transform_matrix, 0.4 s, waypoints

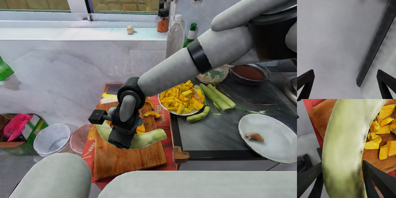R 320 152 45, 7 23 -97, 97 -25 1, 51. L 61 380 -385, 0 0 -100, 25 -97 0, 89. Base. Camera 64 61 508, 70 0 -71, 0 -100 0
right matrix: 0.245 0.967 0.069 0.320 0.939 -0.254 0.232 0.152 0.242 0.008 -0.970 0.045; gripper: 0.051
left matrix: 0.967 0.255 0.000 0.061 0.255 -0.967 0.003 0.380 0.001 -0.002 -1.000 -0.385; gripper: 0.089
base: 0.000 0.000 0.000

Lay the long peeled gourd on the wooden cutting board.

right matrix: 0.239 0.969 0.067 0.318 0.942 -0.248 0.225 0.151 0.235 0.009 -0.972 -0.006; gripper: 0.009
left matrix: 0.967 0.255 0.001 0.061 0.255 -0.967 0.002 0.380 0.001 -0.002 -1.000 -0.385
